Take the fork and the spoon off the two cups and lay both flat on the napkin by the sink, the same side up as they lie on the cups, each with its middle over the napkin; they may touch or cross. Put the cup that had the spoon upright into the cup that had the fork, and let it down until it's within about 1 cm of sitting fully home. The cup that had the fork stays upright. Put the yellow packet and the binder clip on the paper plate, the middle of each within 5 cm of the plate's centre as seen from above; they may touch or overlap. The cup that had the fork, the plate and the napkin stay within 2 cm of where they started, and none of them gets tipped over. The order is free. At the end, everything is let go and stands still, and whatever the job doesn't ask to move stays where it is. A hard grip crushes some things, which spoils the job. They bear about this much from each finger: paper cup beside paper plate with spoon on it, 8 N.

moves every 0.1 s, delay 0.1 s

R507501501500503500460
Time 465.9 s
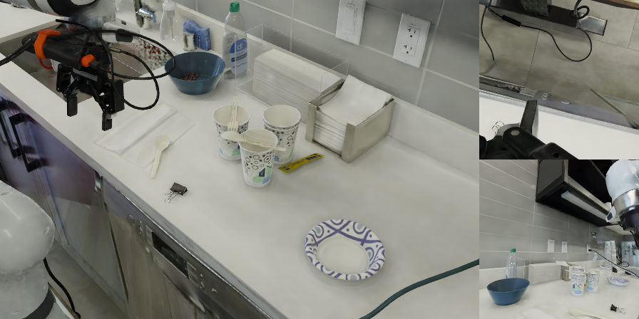C540 R425647453485597479415499552088e385555362

R514501503501507499460
R535502507502517498460
R554503511503526496460
R573505515504536495465
R585505518504542494475
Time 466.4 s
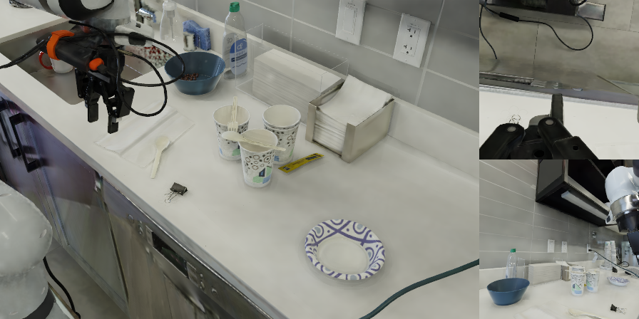C540 R433648455484597484424498565051e386555364

R593505520503544493484
R597505522502544493494
R598505523501544493500
R599506524500544493500
R598506524499545493500
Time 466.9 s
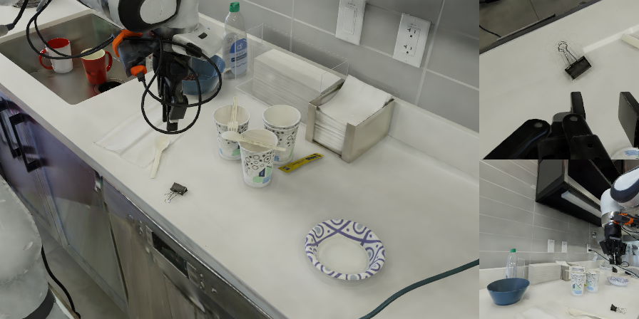C540 R467650460488599498470498595031e394552377

R597506524498546493500
R590505522497543493500
R585505521497540494500
R566504518498530495500
R550502514498522496500
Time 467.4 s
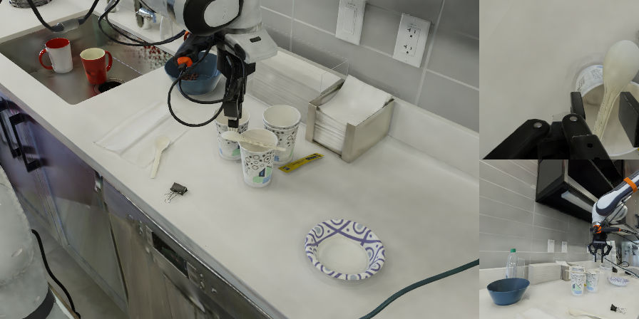C540 R499653466497600501523499597031e411552390

R532500509498514497500
R519498506499508498500
R512496503499505499500
R508496501499503499500
R507496500
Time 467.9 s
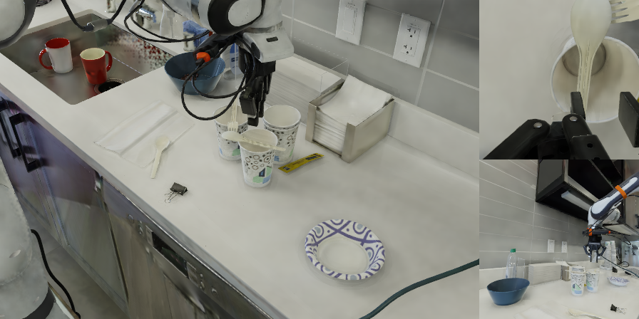C540 R507654469499600501536500593031e419553394

R506497499
R505498499
R503499499
hold
hold
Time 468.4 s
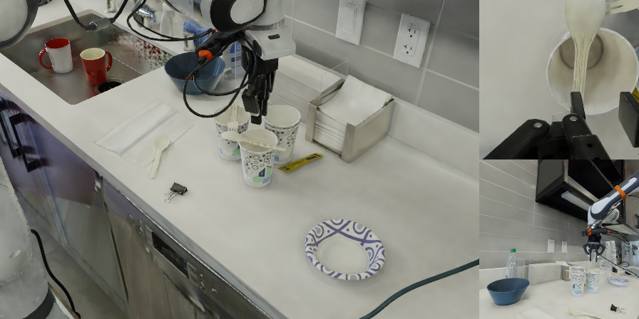C540 R509653469500600500537500593031e420554395

hold
hold
hold
hold
R498506499500502500500
R497513498500503500500
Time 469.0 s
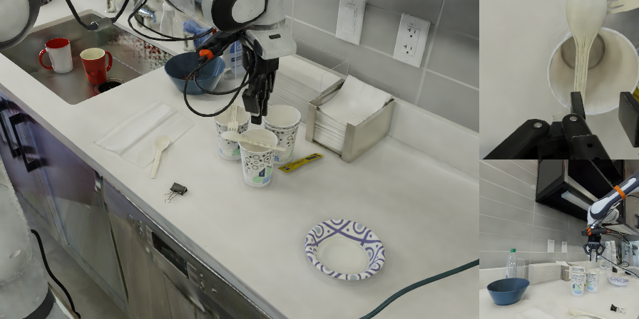C540 R509653469500600500538500593031e420554395

R496525497500504500500
R496537497500504499500
R497541498501503498500
R498540499
R498533500
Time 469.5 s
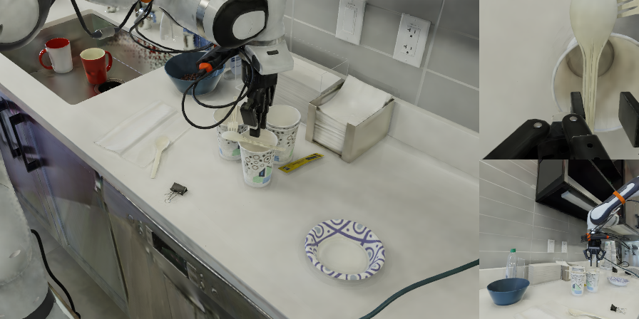C540 R508662468499600499542502591031e422554396

R498525500
R498515500
R498508500
R498504501
R498502501
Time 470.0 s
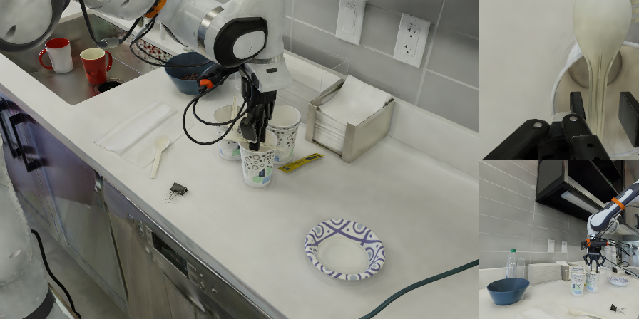C540 R508669468499600499542501591031e425555398

R498502500
R497500499
R497499499
R497497499
R498497499
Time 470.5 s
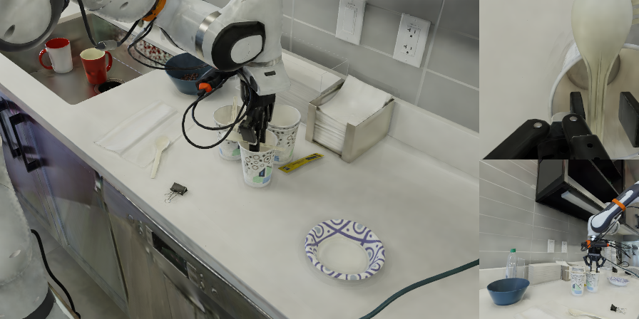C540 R508670468500600500542500591031e424555398

R499498499
hold
hold
R501501500500500501469
R501500500500500501469
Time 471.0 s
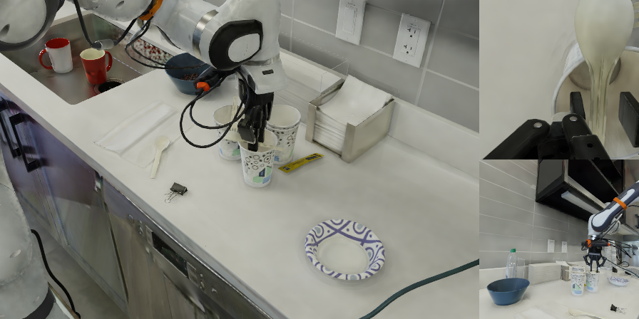C540 R507670468501600500542500591030e423555397

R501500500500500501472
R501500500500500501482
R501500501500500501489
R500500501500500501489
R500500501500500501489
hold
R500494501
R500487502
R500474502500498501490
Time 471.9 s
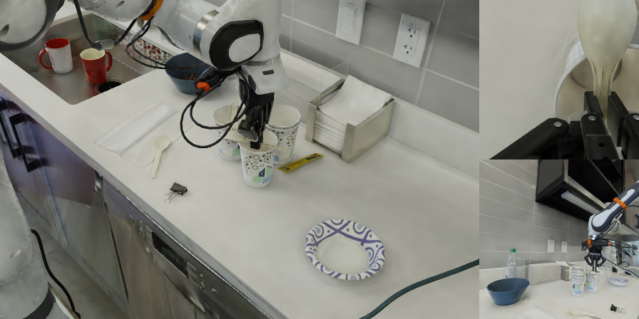C540 R508669468500600500542500591011e423555397

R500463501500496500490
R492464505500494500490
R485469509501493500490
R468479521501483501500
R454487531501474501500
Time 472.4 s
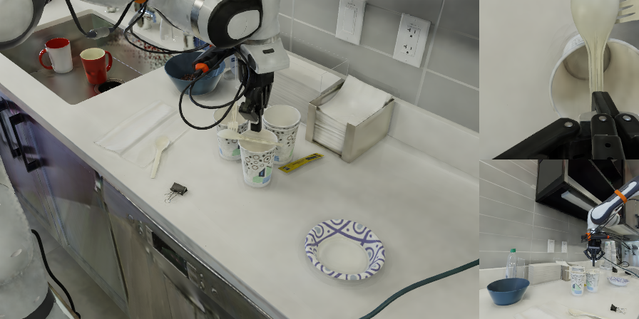C540 R506659470501600499538500592000e420554395

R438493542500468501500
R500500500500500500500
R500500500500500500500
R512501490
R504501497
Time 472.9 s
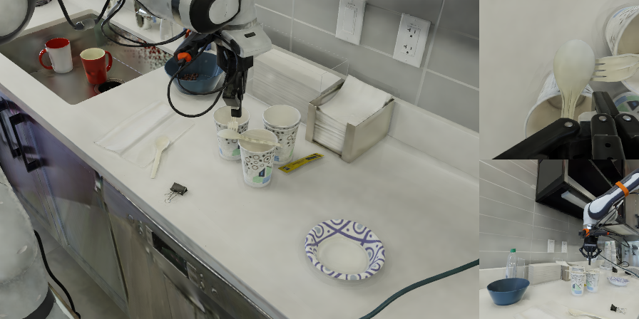C540 R498657477501600500524500597000e417553396

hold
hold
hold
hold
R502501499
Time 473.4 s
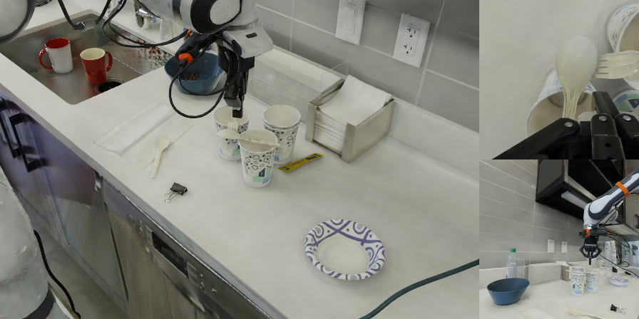C540 R498657477501600500523500597000e417553395

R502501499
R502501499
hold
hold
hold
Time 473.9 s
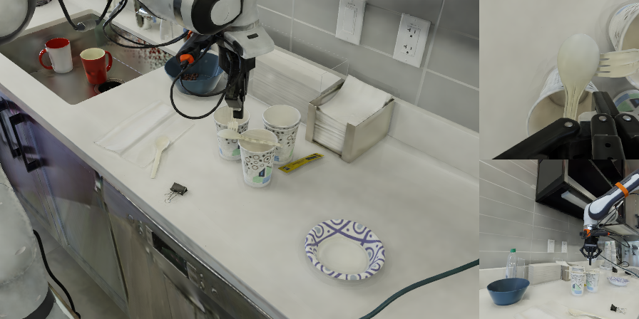C540 R498657477501600499522500597000e417553395

hold
hold
R505498498500501500531
R510496495500502500531
R521491487500504500528
R531487481500506501519
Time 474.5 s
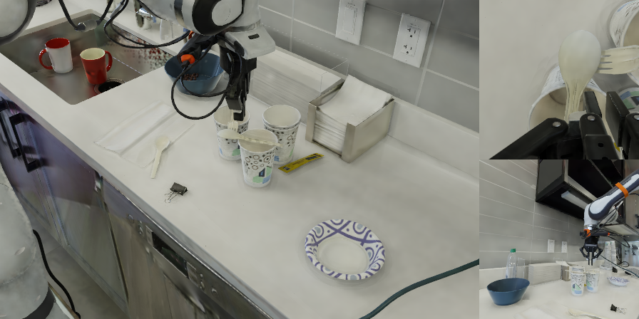C540 R499657476501600500523500597017e418553395

R530487481500506501510
R526489484500505502500
R514494492500503502500
R505497498
hold
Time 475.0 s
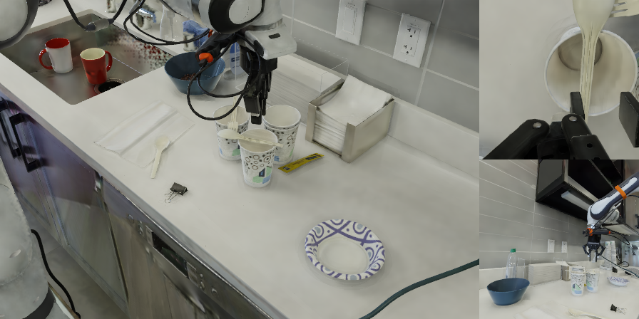C540 R509653470501600500529499596032e419554395

R498499501
R498498501
R499498502
R499499502
hold
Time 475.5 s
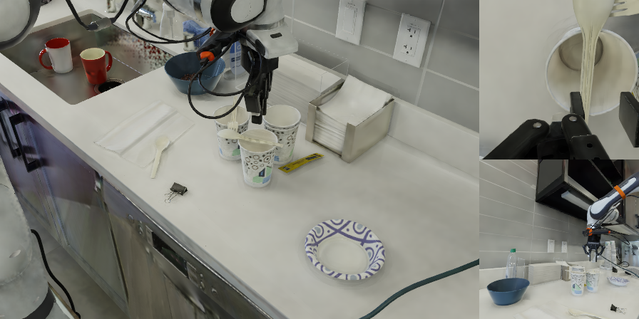C540 R509653470500600500530500595032e420554395

hold
hold
hold
hold
hold
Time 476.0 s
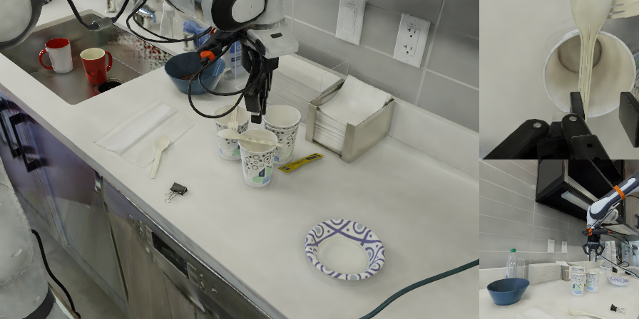C540 R509653470500600500530500595032e420554395

R499506499
R499512498500501500500
R498525498
R498536497500502499500
R499541498
R499540499
R499532499
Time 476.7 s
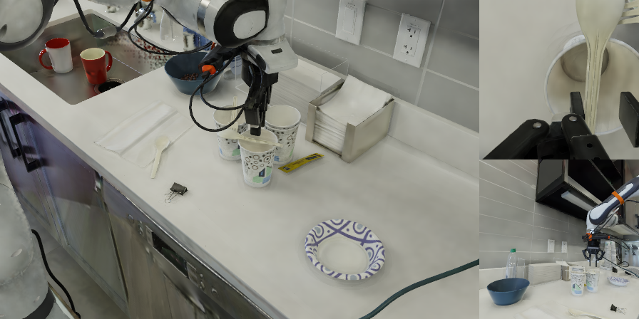C540 R508662470498600499530501595032e423555397

R500525499501502498500
R500515499501502497500
R500508498501502497500
R499503499501502497500
R499502498500502497500
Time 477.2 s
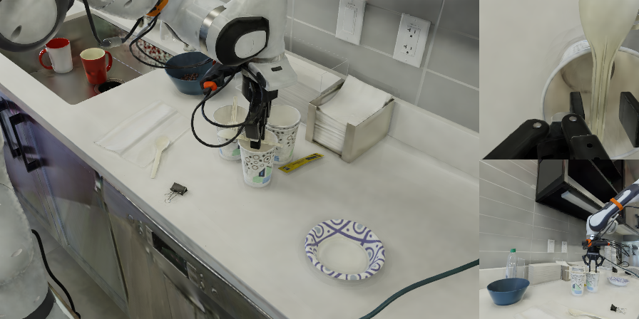C540 R508670470498600500530501595032e426556399

R499502498500502497500
R499502498500502497500
R499501498
R499500497
R499498497
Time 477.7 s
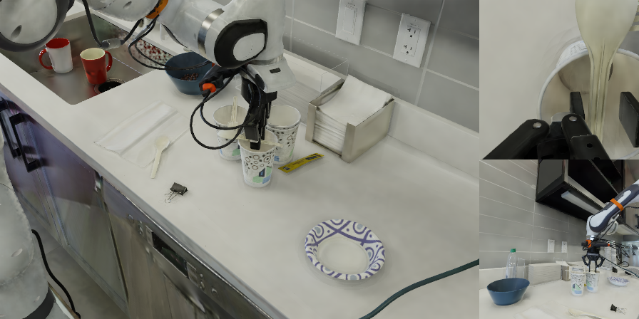C540 R508671470499600500531500595032e425556399

R499497497
R499497498
R500498499
hold
hold
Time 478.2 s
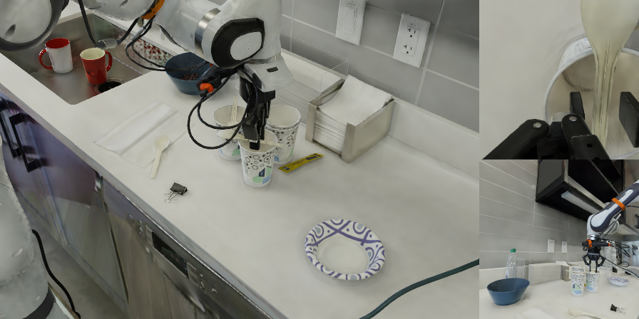C540 R508670469500600500532500595032e424555398

R500501500500500501468
R500501500500500501468
R500501500500500501472
R500501500500500501482
R500501500500500501489
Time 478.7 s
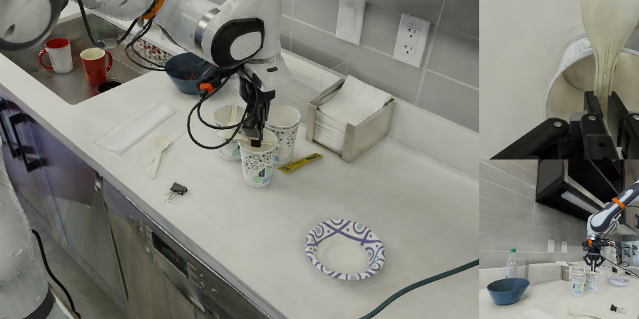C540 R508670469500600500532500595011e424555398

R500501500500500501489
R500494500500500501489
R500488500
R500474500500498501490
R500462501500496501490
R494461505501495500490
R487466509501493500490
R468477521501484501490
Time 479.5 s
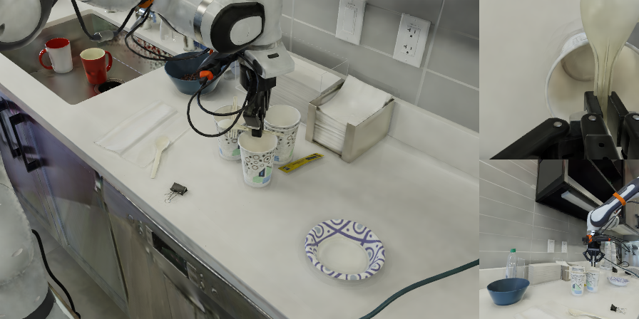C540 R508660470501600500530500595011e421554396

R453485532500475502490
R437491543500469502490
R427495547500467502490
R421497548501467502490
R420497546501467502490
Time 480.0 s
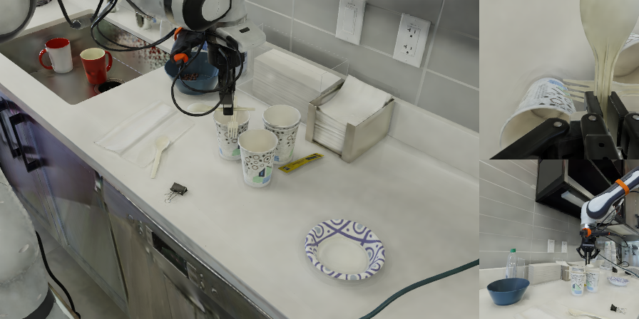C540 R490657484501600499500501600011e416553397

R422499545501467502490
R424501545501467502490
R426511545501466502490
R429520546501465502490
R435537546501465502490
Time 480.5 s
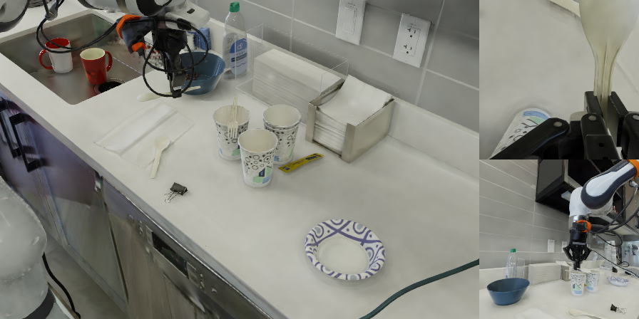C540 R459658502501600499460501592011e412553400

R440549546501465501490
R448559544500466501490
R452564542500467501490
R463560537500473501490
R472554533501479501490
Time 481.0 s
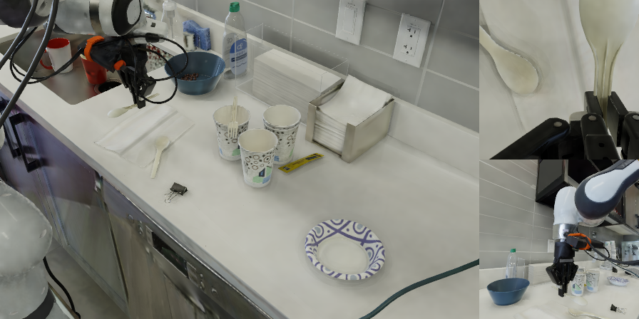C540 R436676516501600499427501569011e415557410

R486544526501486501490
R495536519501491501490
R501526515502494501490
R503520512502496500490
R503511511502497500490
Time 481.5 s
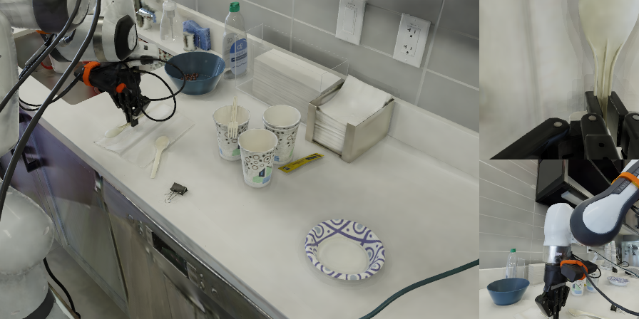C540 R430692521500600499419501559011e421563421

R503505510501497500490
R502502510
R502500510
R502500509
R502501508
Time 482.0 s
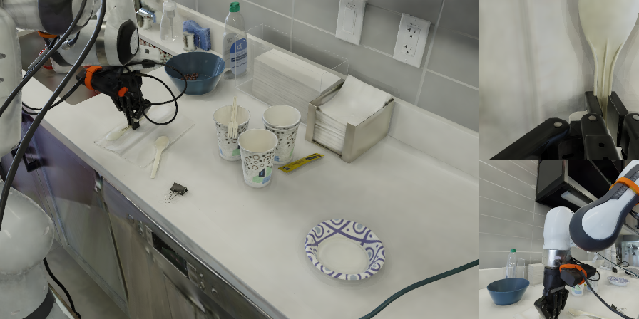C540 R430694521500600499419500558011e422564422

R502501507
R501501505
R501501503
hold
hold
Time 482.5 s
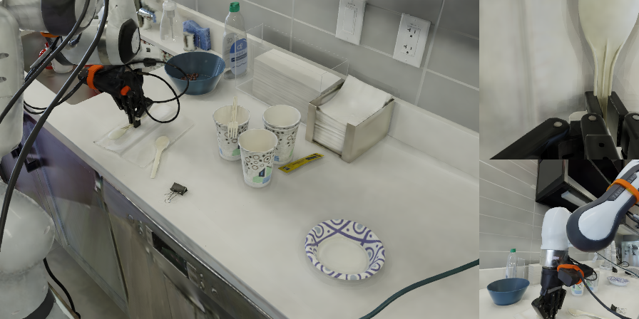C540 R430694523500600500417500556011e422565423

hold
hold
hold
R500499499500500500514
R500499499500500500513
R500492499500500500513
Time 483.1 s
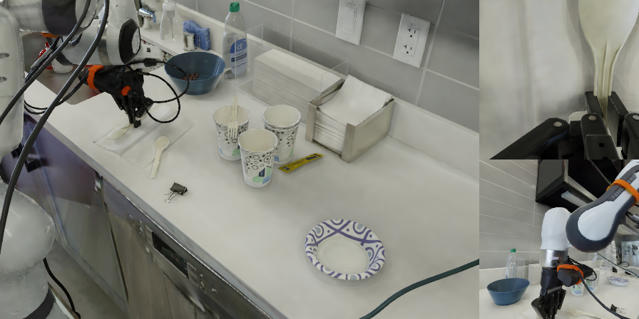C540 R430695523500600500417500556019e422565423

R500485499500500500505
R507469495500499500512
R514454490500497500512
R535448478499492500509
R554447468499487501500
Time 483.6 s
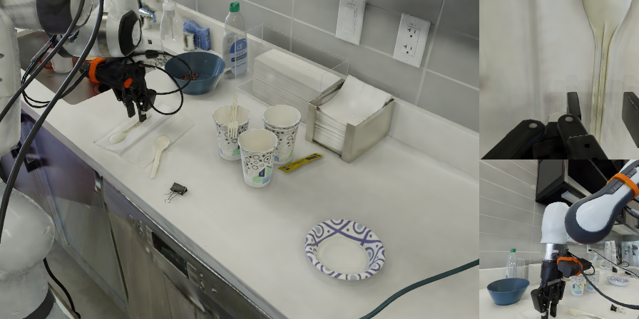C540 R433688524501600501416500554036e421563420

R568451459499483501500
R574456455499482502500
R574459454499481502500
R571460454499481502500
R569460457499480502500
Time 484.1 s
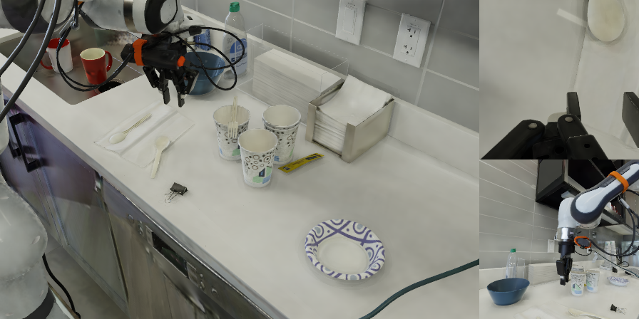C540 R465669510502600500405502531036e421558408

R568459460500480502500
R561462465500481503500
R555466469500483503500
R538475478500487503500
R525482486500490503500
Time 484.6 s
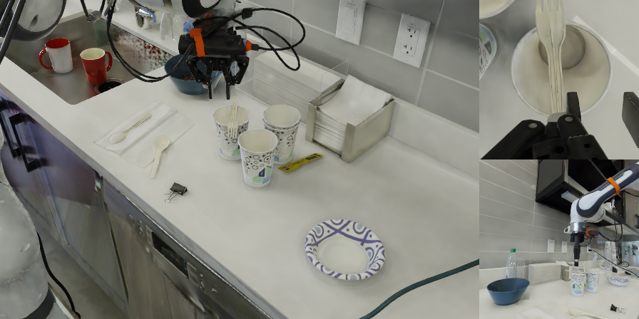C540 R490657497503600499401503510036e422556403

R509490494501494503500
R500495498501497503500
R496498500501499504500
R495499500500500504500
R495499500500500503500
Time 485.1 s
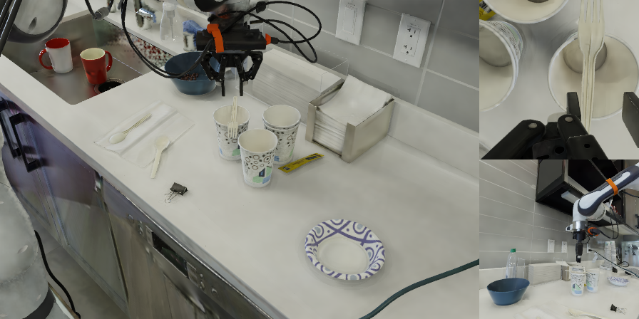C540 R495653494502600499400502503036e423556402

R496499500501500503500
R497500501
hold
hold
hold
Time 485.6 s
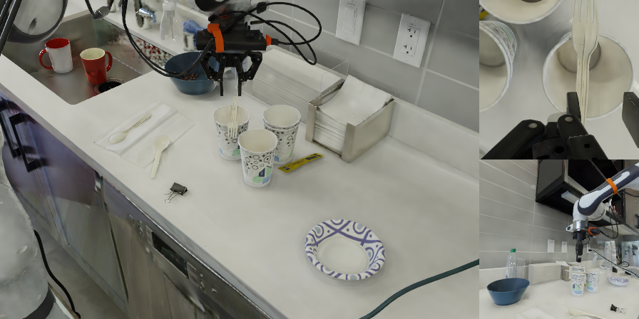C540 R494653494500600500400500503036e423556402

hold
hold
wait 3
R502506501
R503513502
R504525502500499500500
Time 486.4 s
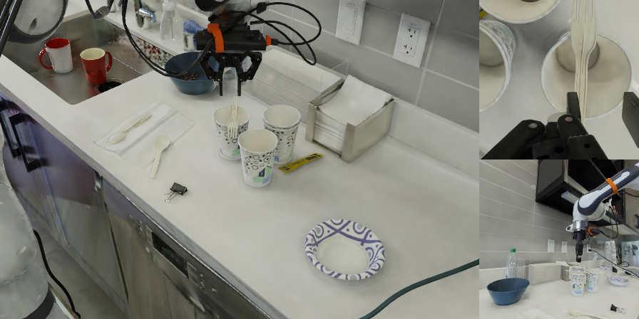C540 R494654494499600500400499503036e423556402

R505536503
R505540503
R504540501
R503533499
R503525498500499497500
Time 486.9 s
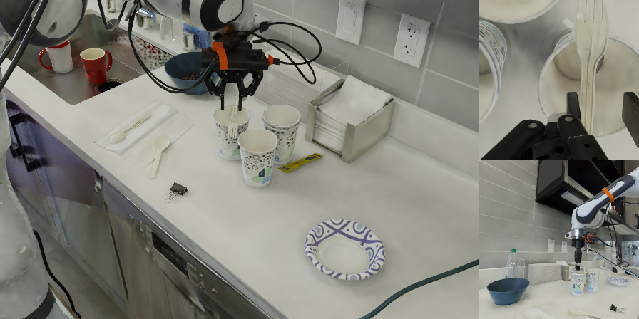C540 R494665496497600500400497503036e427558405

R504515497500499496500
R504508497500499496500
R504504497500499496500
R503502497500499496500
R503502497500499496500
